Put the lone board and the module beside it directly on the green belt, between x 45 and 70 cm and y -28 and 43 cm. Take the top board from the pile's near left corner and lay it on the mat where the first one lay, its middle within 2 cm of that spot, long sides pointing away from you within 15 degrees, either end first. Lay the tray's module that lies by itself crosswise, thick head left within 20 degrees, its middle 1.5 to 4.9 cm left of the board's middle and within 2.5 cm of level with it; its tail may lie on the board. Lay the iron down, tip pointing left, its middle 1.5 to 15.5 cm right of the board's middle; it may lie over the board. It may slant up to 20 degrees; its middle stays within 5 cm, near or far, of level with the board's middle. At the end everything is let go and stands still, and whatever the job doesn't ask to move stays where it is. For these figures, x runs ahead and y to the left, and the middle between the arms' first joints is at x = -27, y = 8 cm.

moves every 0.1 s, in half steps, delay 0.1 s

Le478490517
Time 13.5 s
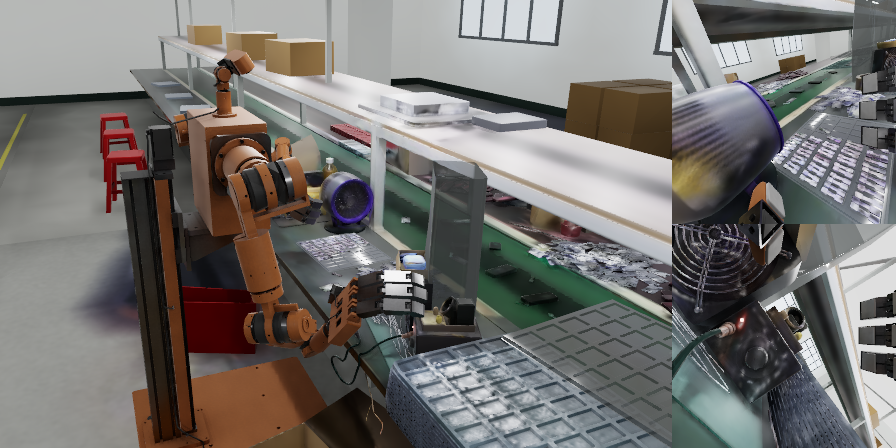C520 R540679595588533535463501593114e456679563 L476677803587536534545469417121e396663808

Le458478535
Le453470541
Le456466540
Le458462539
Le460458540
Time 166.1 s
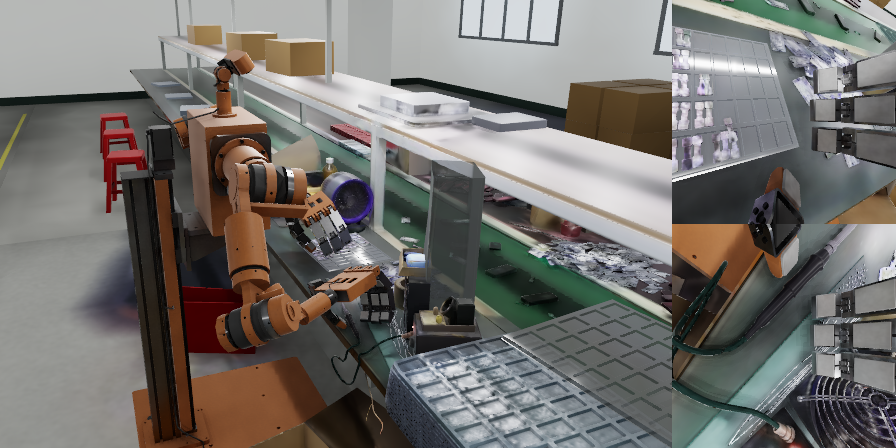C520 R512710626508599490400508499049e452648507 L486697727521595525591490461048e392657812

R500500500
hold
R500500500
hold
R500500500500500500484
R503500499502500501484
R504502500
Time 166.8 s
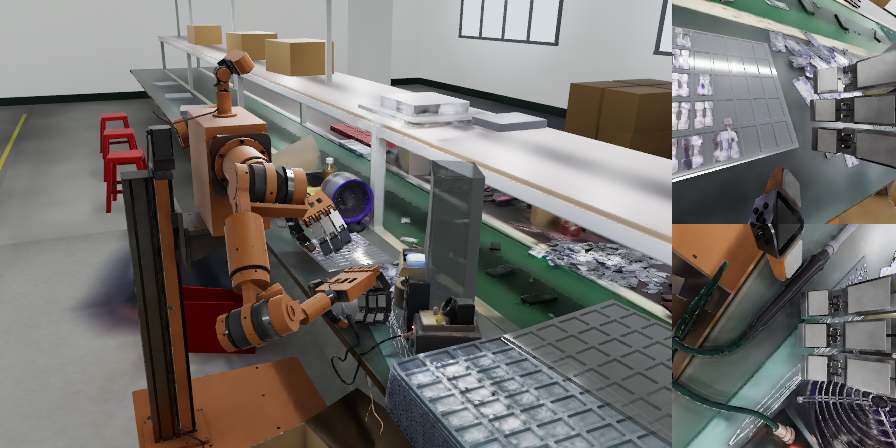C520 R512711626507599490400507499032e452649507 L486697727521595525591490461048e392657812

R504504501
R504506501500500500490
R502506501500500500490
R502504501500500500492e489504506
R502504501501500498490e487504506
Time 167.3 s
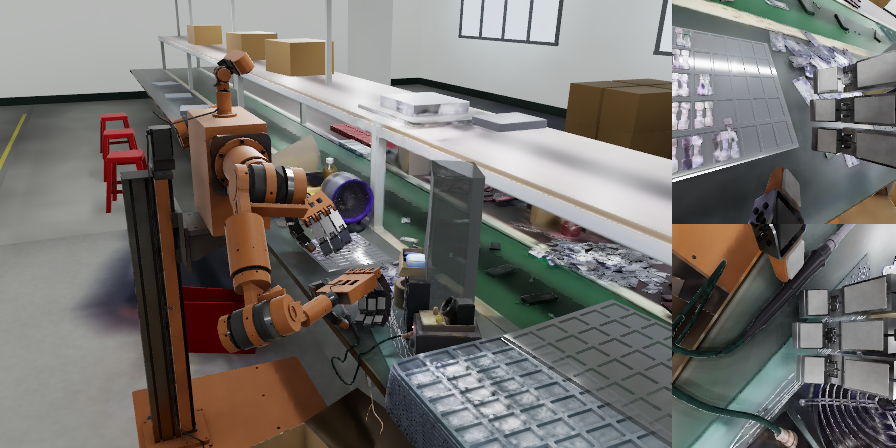C520 R513712626507599490400507499016e452649508 L486697727521595525591490461048e392657812

hold
hold
hold
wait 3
R501494498
R501490498
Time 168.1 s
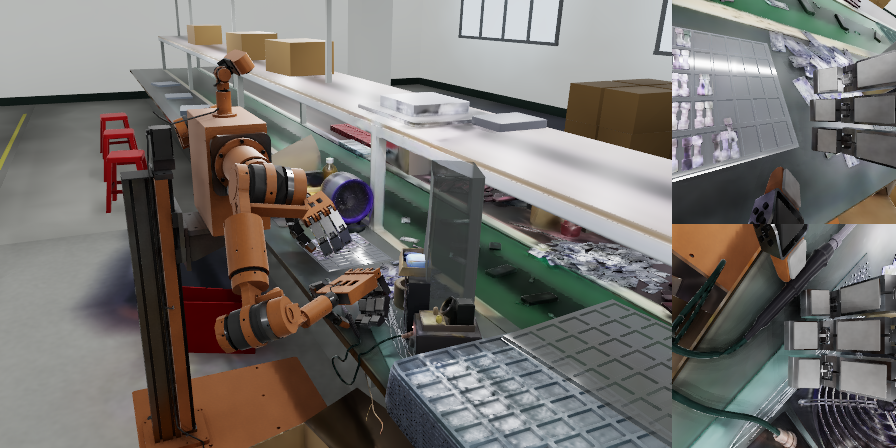C520 R513712627508599490400508499011e451650508 L486697727521595525591490461048e392657812

R500482500
R502474501
R500484500
Re491498501
hold
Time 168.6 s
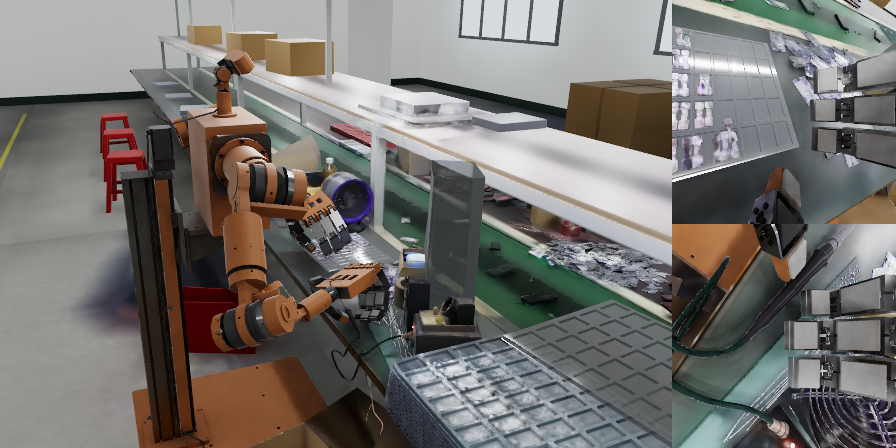C520 R513708627508599490400508499011e450649508 L486697727521595525591490461048e392657812

hold
hold
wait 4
R499498513500496500500
R497494525500494500500
R493490549500488500500
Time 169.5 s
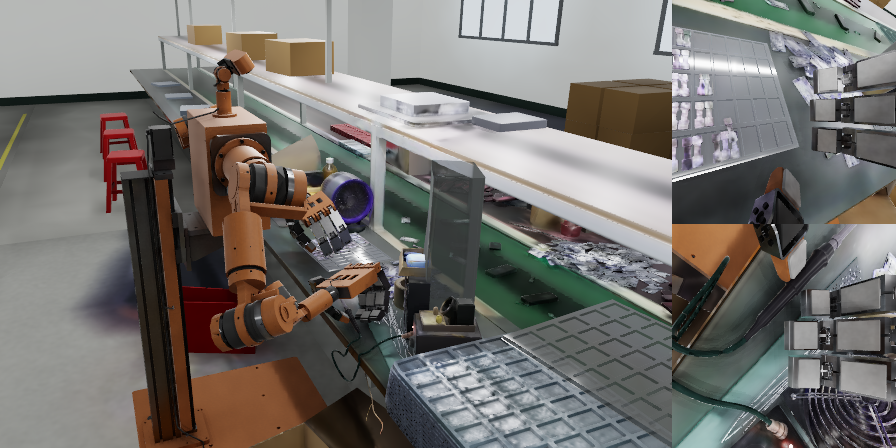C520 R513708628508599490400508497011e449650509 L486697727521595525591490461048e392657812

R489490569500484500500
R489496580500488500500
R489502586500492500500
R490506572
R491510555
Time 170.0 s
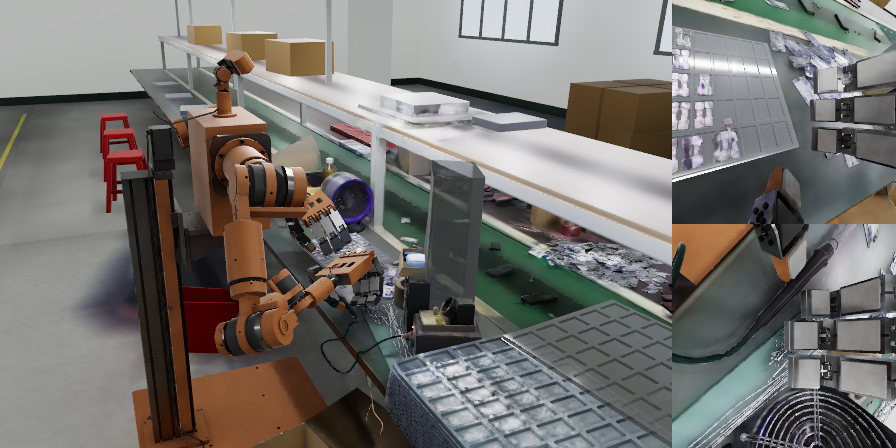C520 R510707647509599490401508487011e449660520 L486697727521595525591490461048e392657812

R495516533
R498520514
R499512504
R500504500
hold
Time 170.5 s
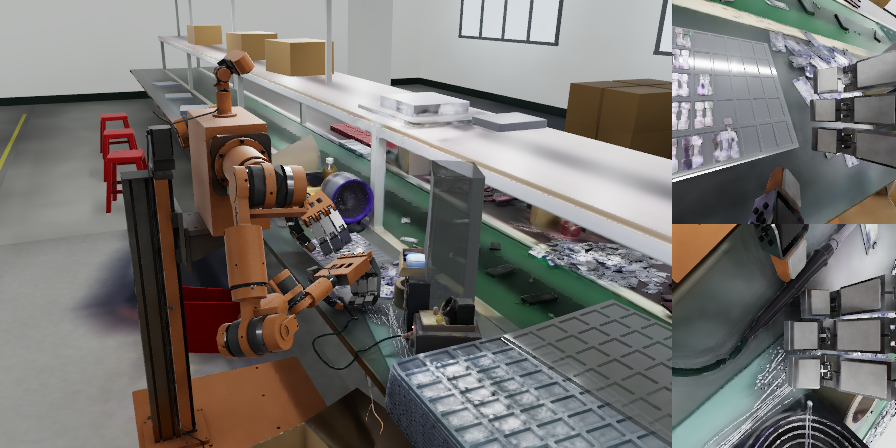C520 R509711653509599490401508487011e448665527 L486697727521595525591490461048e392657812

hold
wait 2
R500504500
R500506500
R500504500
R500504500
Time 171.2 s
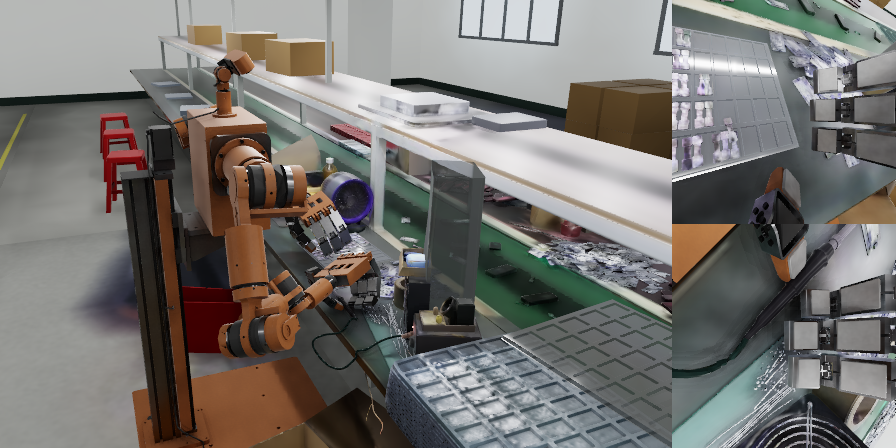C520 R509712653509599491401508486011e449665526 L486697727521595525591490461048e392657812

R500504500
R500504500
R500506500
R500500500
R500500500
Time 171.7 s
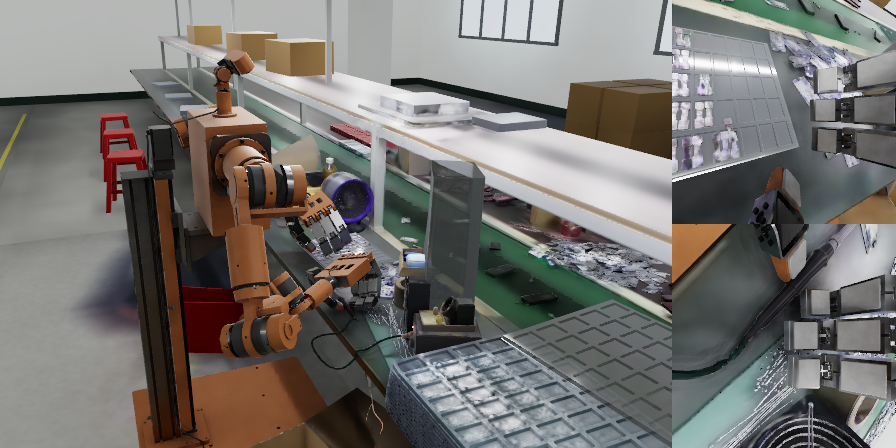C520 R509712653509599492401508487011e450665526 L486697727521595525591490461048e392657812

hold
R501500498
R499498497
hold
R498498499500500500516
R500498500500500500516
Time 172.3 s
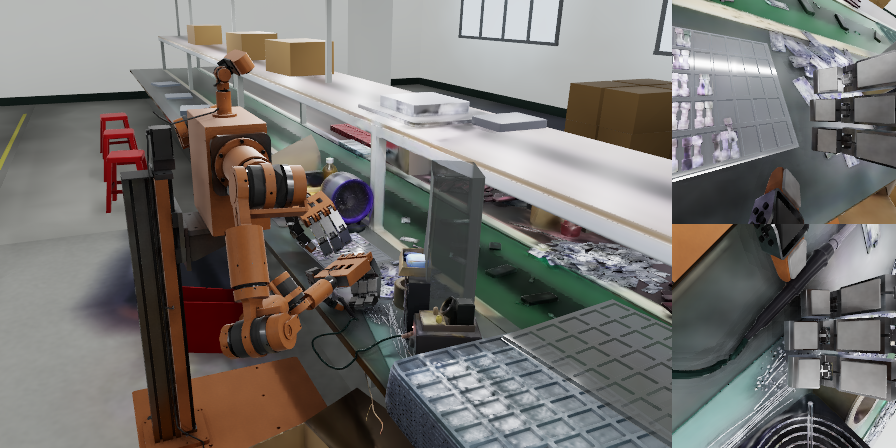C520 R509712653509599491401508487017e449665526 L486697727521595525591490461048e392657812

R498496499500500500524
R496492499500500500522
R496492499500500500506
R496494499
R499470493504502501500
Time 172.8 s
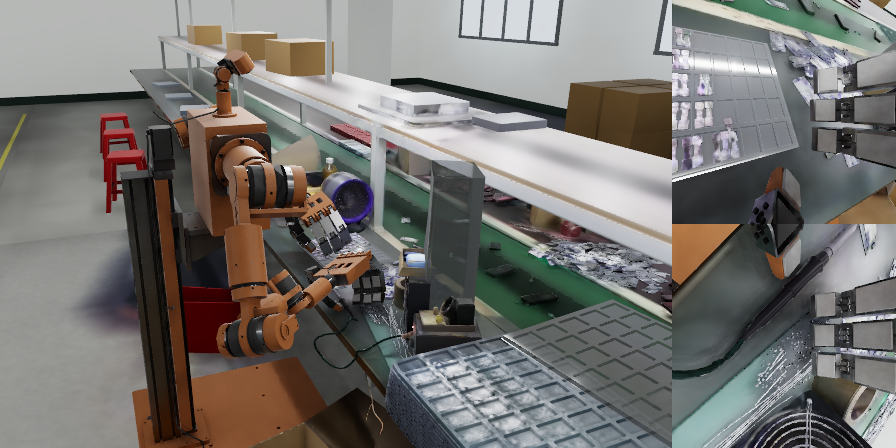C520 R509711652510599491401508487047e448664525 L486697727521595525591490461048e392657812

R501446487505502504500
R503452465511510504500
R506464447516516502500
R507470436519518501500
R508466432521520502500e490450449
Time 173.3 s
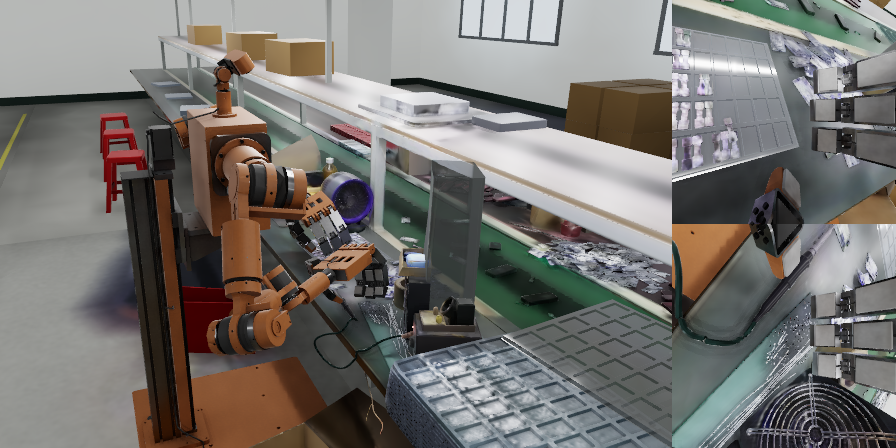C520 R509700644506600500400506496047e444658519 L486697727521595525591490461048e392657812

R506476447514514502500e480464470
R503484465509510499500
R500492483504506500500
R500500496
hold
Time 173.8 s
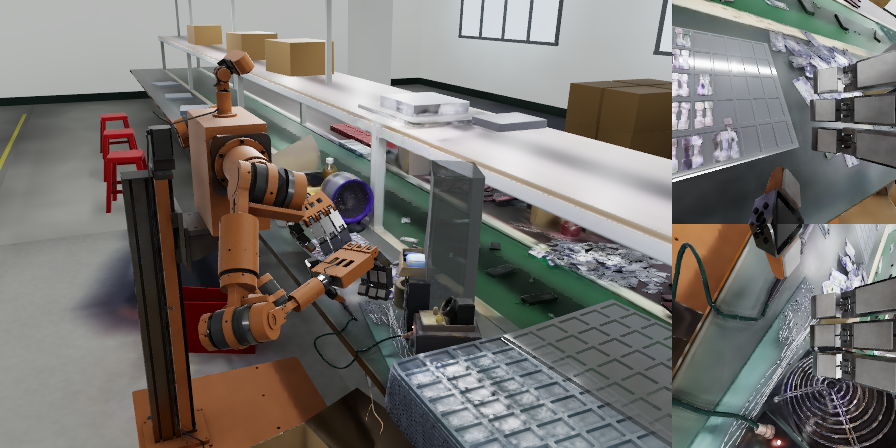C520 R511694634507599511400506507047e442651512 L486697727521595525591490461048e392657812

hold
hold
hold
hold
hold
